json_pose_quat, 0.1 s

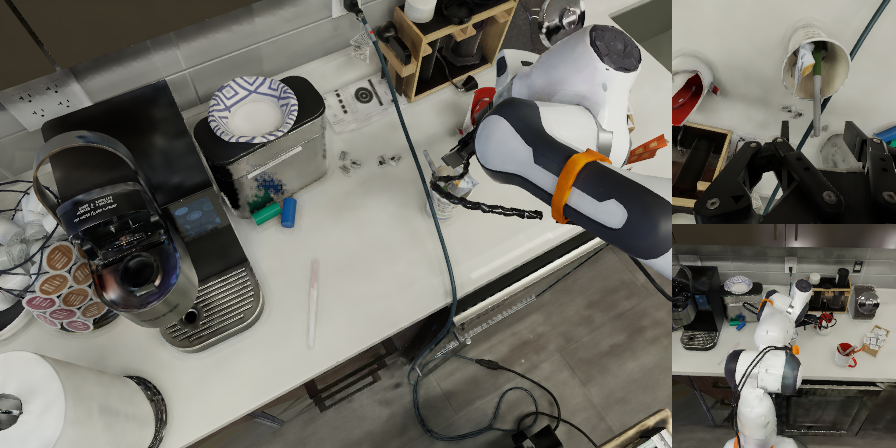R 676 -70 203, 33 13 -93, -36 93 0, 58. Camera 334 342 902, 39 -19 -90, -43 -90 0
{"arm": {"position": [0.676, -0.070, 0.203], "rotation": [0.178, -0.180, 0.967, 0.032], "gripper": 0.058}}

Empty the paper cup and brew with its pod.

{"arm": {"position": [0.679, -0.062, 0.198], "rotation": [0.166, -0.170, 0.971, 0.036]}}
